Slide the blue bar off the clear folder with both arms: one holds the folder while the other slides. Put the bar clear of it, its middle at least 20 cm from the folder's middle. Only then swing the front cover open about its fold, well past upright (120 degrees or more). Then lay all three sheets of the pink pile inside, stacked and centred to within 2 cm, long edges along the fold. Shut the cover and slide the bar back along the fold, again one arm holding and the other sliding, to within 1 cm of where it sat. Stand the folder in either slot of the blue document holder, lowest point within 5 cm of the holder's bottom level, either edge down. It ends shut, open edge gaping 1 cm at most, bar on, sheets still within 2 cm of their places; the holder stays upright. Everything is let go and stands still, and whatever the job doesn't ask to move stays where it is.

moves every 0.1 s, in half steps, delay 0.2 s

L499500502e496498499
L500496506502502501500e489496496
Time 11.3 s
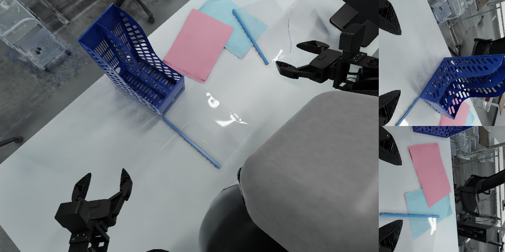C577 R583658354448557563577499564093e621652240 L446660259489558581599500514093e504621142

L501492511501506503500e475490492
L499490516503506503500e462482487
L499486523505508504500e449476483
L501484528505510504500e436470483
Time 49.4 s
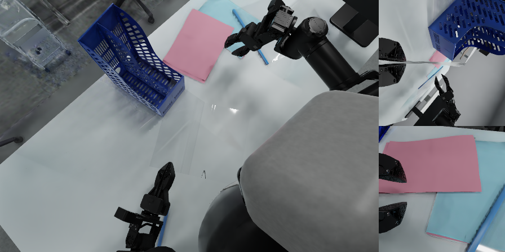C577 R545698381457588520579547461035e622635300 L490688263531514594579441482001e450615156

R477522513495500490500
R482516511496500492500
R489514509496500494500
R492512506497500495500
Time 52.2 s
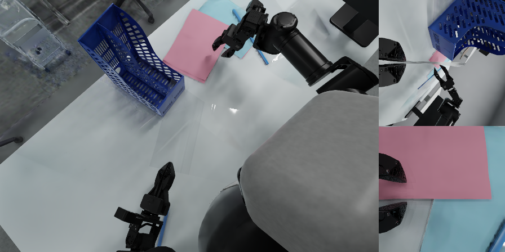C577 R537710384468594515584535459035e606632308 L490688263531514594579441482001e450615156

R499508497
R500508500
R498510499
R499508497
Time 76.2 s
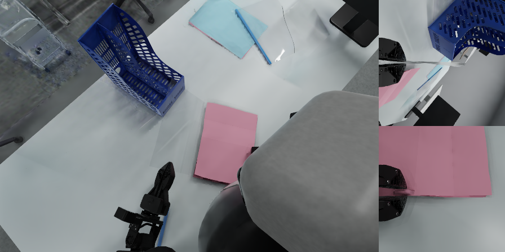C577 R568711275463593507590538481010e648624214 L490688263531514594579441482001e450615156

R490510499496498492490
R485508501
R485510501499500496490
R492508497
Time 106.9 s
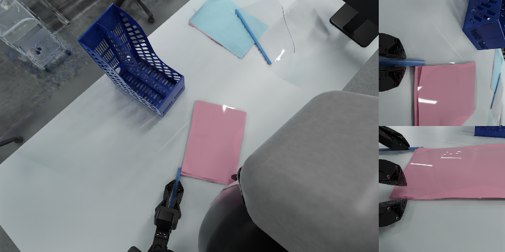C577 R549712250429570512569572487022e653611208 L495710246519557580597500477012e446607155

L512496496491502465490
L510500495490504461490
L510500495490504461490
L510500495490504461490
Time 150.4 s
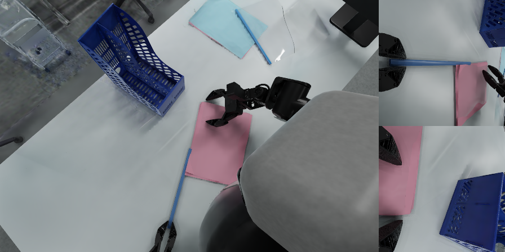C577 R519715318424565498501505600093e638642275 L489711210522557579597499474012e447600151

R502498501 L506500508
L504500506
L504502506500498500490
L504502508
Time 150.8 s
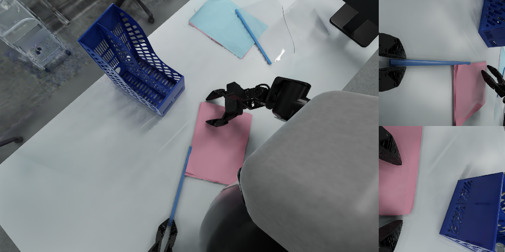C577 R520715318424565498501505600093e638642276 L490711212522557579597499474012e447600151

L506502508
L504502506
L503502505
L504502508
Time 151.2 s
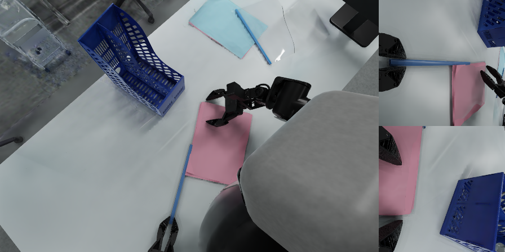C577 R520715318424565498501505600093e638642276 L491711213522557579597499475012e447600151

L504500508
L503500505
L503502505
L504502508497498501490
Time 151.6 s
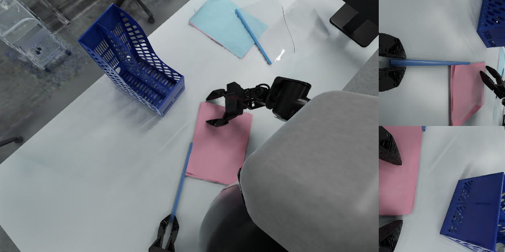C577 R520715318424565498502505600093e638642276 L491711215521557579597499475012e447600151

L506502508
L503500505
L503502503
L503502505
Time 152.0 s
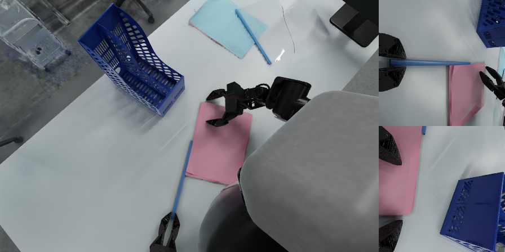C577 R520715318424565498502505600093e638642276 L492711217521557579597499475012e447600151

L504502508
L503502505
L503500505
L504502508
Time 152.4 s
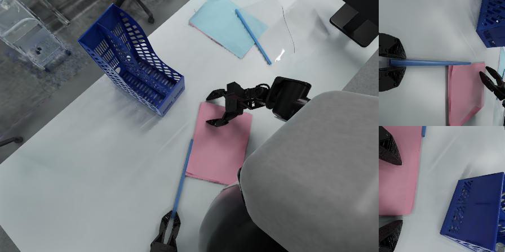C577 R520715318424565498502505600093e638642276 L493711219521558579597499476012e447601152

L503502509
L504500506
L504500506
L504502506500498500490
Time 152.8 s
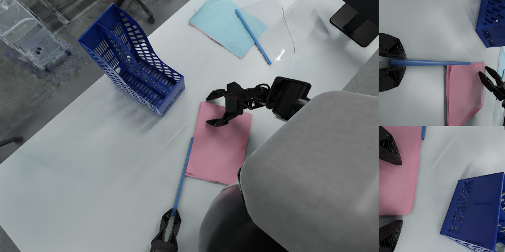C577 R520715318424565498502505600093e638642276 L493711220520558579597499476012e447601152

L504502508
L504502506
L504502506
L504502506
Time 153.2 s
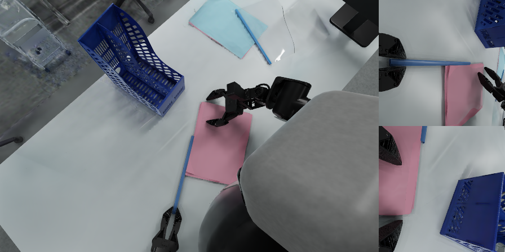C577 R520715318424565498502505600093e638642276 L493711222520557579597499476012e447601151

L506502506
L505502504
L504502506
L504502506
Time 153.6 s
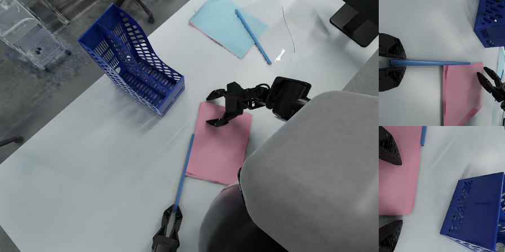C577 R520715318424565498502505600093e638642276 L494711224520557580597499476012e447602152

L506502506
L505502504
L505502504498498499490
L504502506
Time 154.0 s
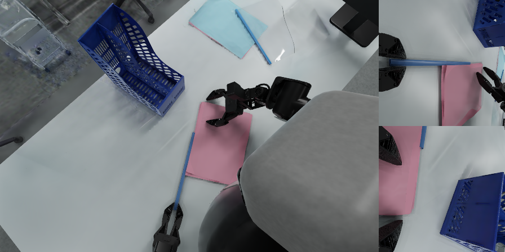C577 R520715318424565498502505600093e638642276 L495711226520557580597499476012e447602152

L506502508
L504502506
L505502504
L505502504
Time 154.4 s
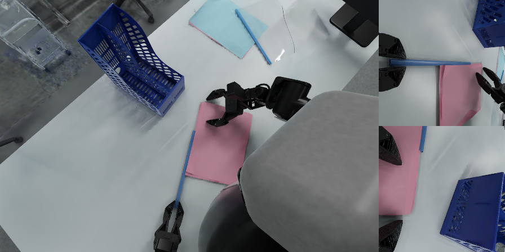C577 R520715318424565498501505600093e638642276 L495711228519558579597499477012e447602152

L504502506
L504502506
L504502501
L503502497
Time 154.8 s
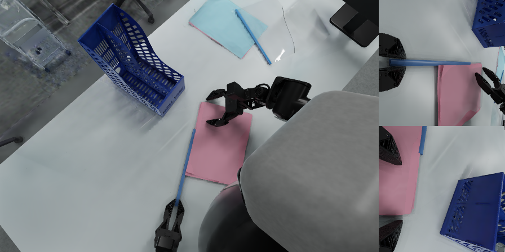C577 R520715318424565498501505600093e638642276 L496711229519558579597499477012e448603152

L503502497
L503502497
L501502496
L501502496
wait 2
L504502501
L504500506500498500490
L506500508
L503498509
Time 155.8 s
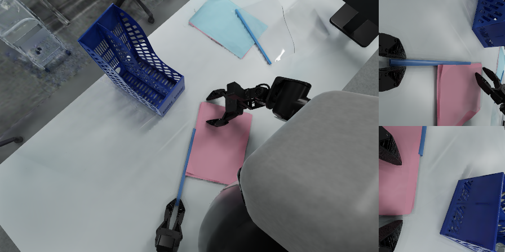C577 R520715318424565498501505600093e638642276 L497712229519558579597499478012e448603151

L504498514
L506496515
L505496516
L504496512
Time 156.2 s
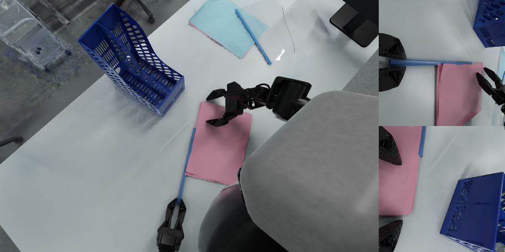C577 R520715318424565498502505600093e638642276 L497712230518558579598499478012e449604151

L504496514
L503496516
L504496518
L503496516
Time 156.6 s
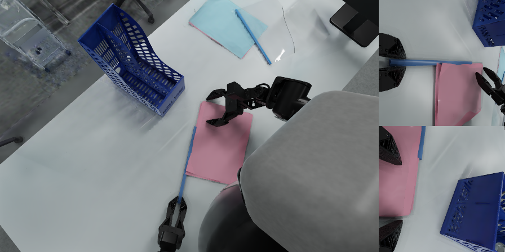C577 R520715318424565498502505600093e638642276 L498712232518558579598499478012e449604151

L502496513
L501496515
L502496518
L501496515
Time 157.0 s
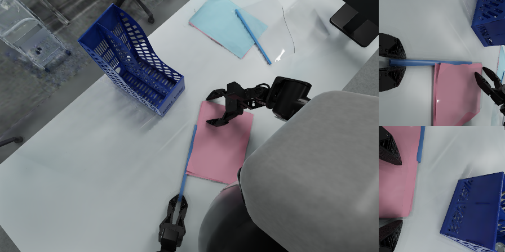C577 R520715318424565498502505600093e638642276 L499712233518558579598499478012e449605151

L502496513
L503496516
L502496518502498501490
L501496515
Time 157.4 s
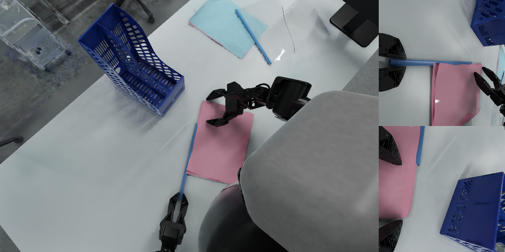C577 R520715318424565498501505600093e638642276 L499712235518558579598499478012e450606151

L502496513
L501496515
L501496517
L499496515
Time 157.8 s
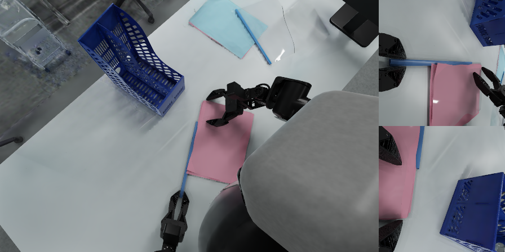C577 R520715318424565498501505600093e638642276 L500712237518558579598499479012e450606151

L501496515
L501496515
L502496518
L501496515
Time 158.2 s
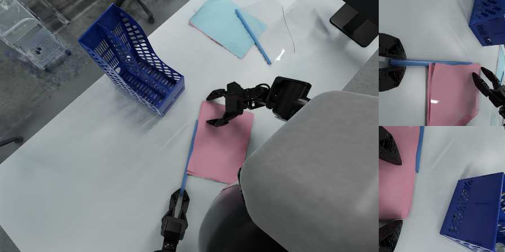C577 R520715318424565498501505600093e638642276 L500712239518558579598499479012e451607151

L501496515
L501496515
L501496515
L502496513
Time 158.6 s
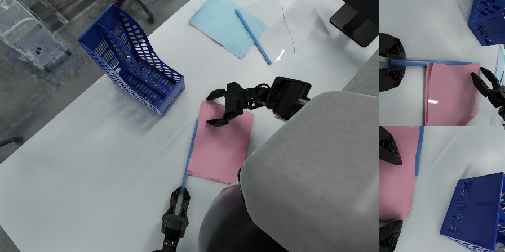C577 R520715318424565498501505600093e638642276 L501712240518558579598499479012e451608151

L501496515
L501496515
L501496517503498499490
L502496513
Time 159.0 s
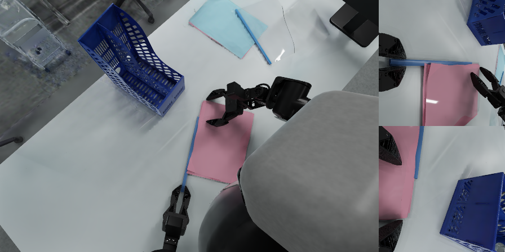C577 R520715318424565498501505600093e638642276 L501712242518558579598499479012e452609151

L501496515
L501496515
L501496517
L500496513
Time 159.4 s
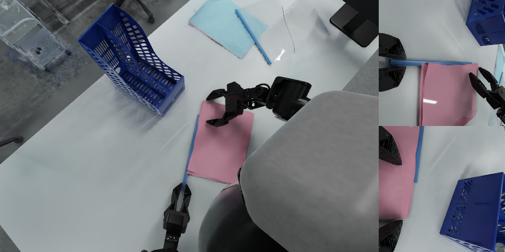C577 R520715318424565498501505600093e638642276 L502712244517558580598499479012e452610151

L499496515
L501496515
L501496517
L500496513
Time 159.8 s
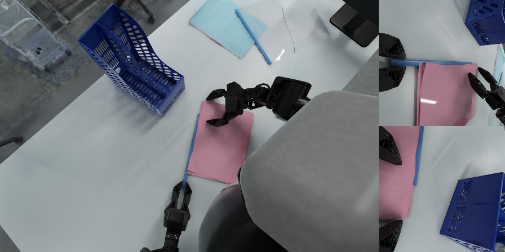C577 R520715318424565498501505600093e638642276 L502712246517558580598499479012e452610151

L499496510
L499496508
L500496506
L498496506
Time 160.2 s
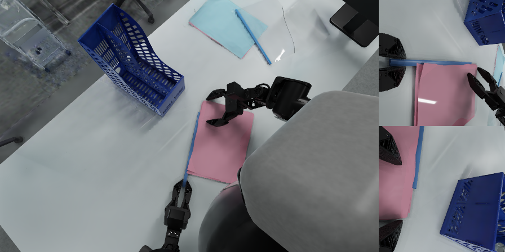C577 R520715318424565498501505600093e638642276 L502712247517558580598499479012e453611151

L498496506
L498496506
L499496504
L499498504
L499498504
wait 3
L500498506
L502500511
L504500514
L504502512
L505504504498500499514
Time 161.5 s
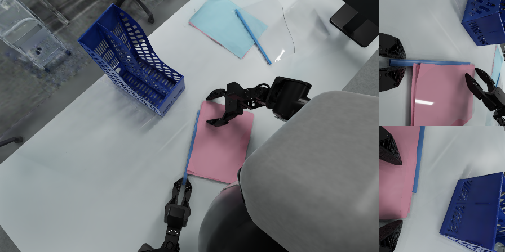C577 R520715318424565498501505600093e638642276 L502711250517557580598499480012e453612151

L503504499498500499511
L502504494498500499509
L501508492
L501510490
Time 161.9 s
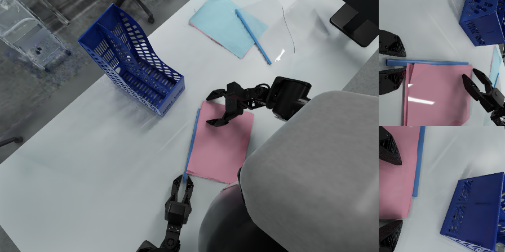C577 R520715318424565498501505600093e638642276 L503710251517556581598499480021e454613151

L501510490
L501508492
L499506478
L494504468
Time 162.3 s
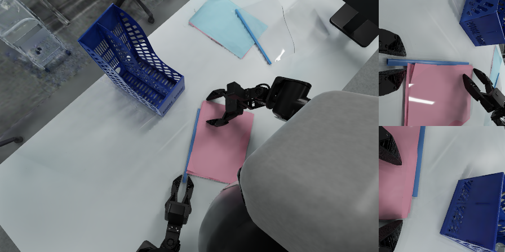C577 R520715318424565498501505600093e638642276 L503711251517557580598499480021e453612151

L493504464
L494504479
L495502484499498502500
L495500484
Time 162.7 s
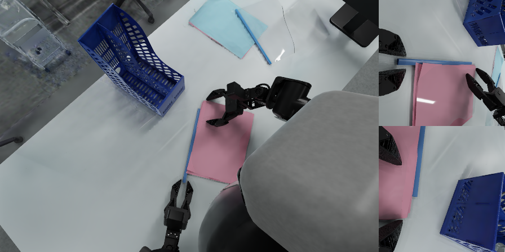C577 R520715318424565498501505600093e638642276 L502712246517557580598498480021e453610151

L498502482
L496502486
L496502488
L496500488
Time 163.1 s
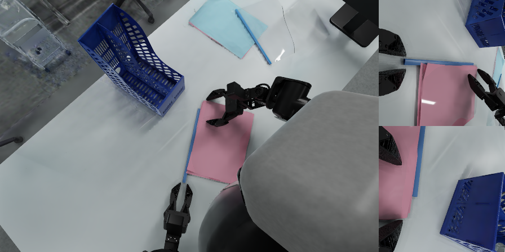C577 R520715318424565498501505600093e638642276 L501712243516557580598499481021e453609150

L496500486
L498500489
L498502493500500500479
L499502497500500500479
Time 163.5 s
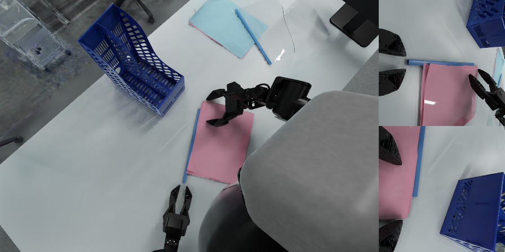C577 R520715318424565498501505600093e638642276 L501712241516557580598499481021e452609150

L499500497500500500486
hold
hold
hold
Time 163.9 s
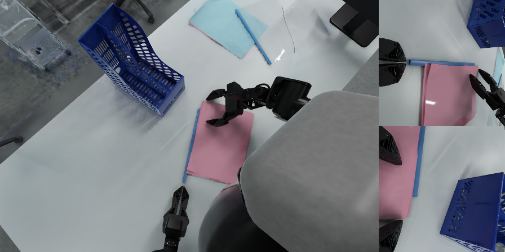C577 R520715318424565498501505600093e638642276 L501712240516557580598499481000e452609150

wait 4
L501500504
L501500509
L502500513
L504498514
L504498514
L504498514
L504498514
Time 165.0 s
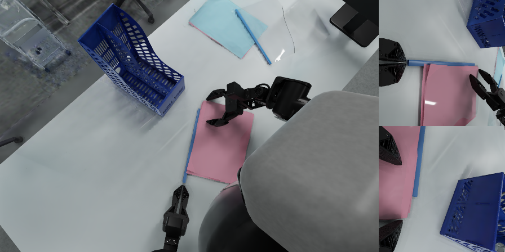C577 R520715318424565498501505600093e638642276 L501712242516558580598499481000e452609150

L504498512
L504498512
L506498515
L506498515
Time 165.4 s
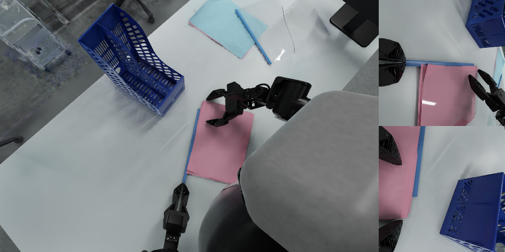C577 R520715318424565498501505600093e638642276 L501712244516558580598499481000e453610150

L506496515
L504498514
L506498515
L505496516
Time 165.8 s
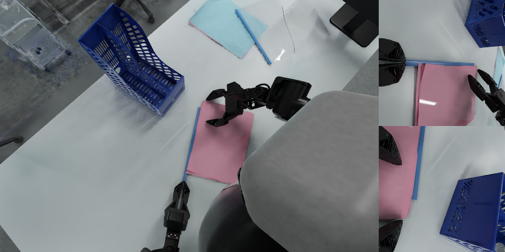C577 R520715318424565498501505600093e638642276 L502712246516558580598499481000e453611151

L506496515
L503496516
L503496516
L505496516
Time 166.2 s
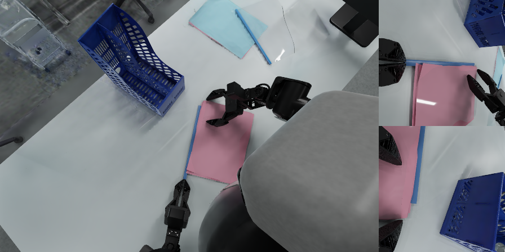C577 R520715318424565498501505600093e638642276 L502712248516558580598499481000e454612151

L506496515
L506496515
L505494516
L504494518
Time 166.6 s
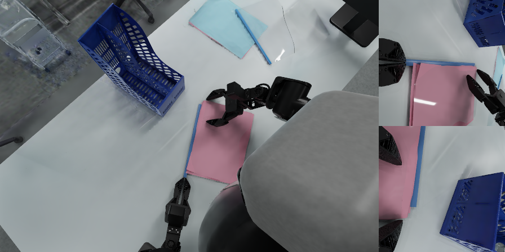C577 R520715318424565498501505600093e638642276 L502712249516558580598499481000e454613151

L505496516
L506496515
L506496515
L504494518
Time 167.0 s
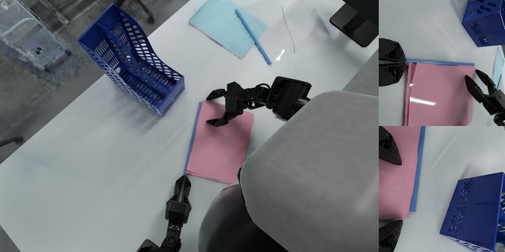C577 R520715318424565498501505600093e638642276 L503712251516558580598499481000e455614151

L504492518
L504492518
L506494519
L506492521
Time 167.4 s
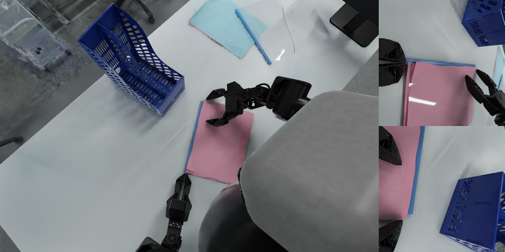C577 R520715318424565498502505600093e638642276 L503713253516559580598499481000e455615152

R499500496 L506490521
R499500496 L506490521
R497502495 L506488521
R497502495 L507488523
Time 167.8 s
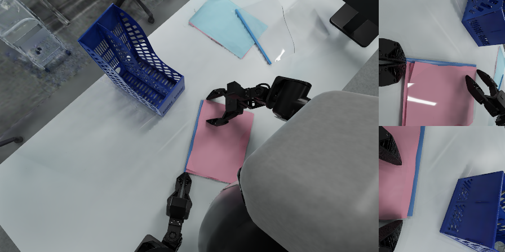C577 R520715319424565498502505600093e638642276 L503713255516559579598499481000e456616152

R498502493 L506488521
R499502491 L508488522
R499502491 L507490523
R498502489 L500500500500500500500
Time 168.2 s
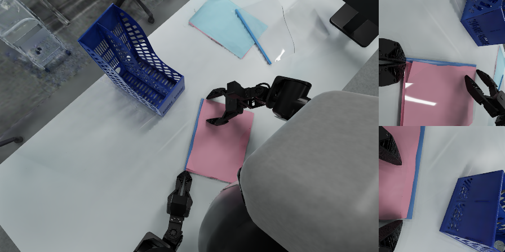C577 R520715320424565499502504600093e638642276 L504713256516559579598499481000e456617152

R496502486 L500500500
R497502484
R498502487 L501498504
R498502487
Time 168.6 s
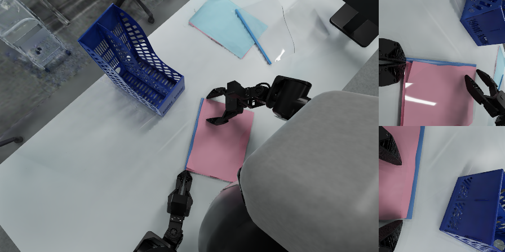C577 R520715320424565499502504600093e638642276 L504713256516559579598499481000e456617152

R498500493 L499498496
R500500500 L496496486
R502498507 L494496479
R504498514 L495498477
R506470515 L498474482500500500514
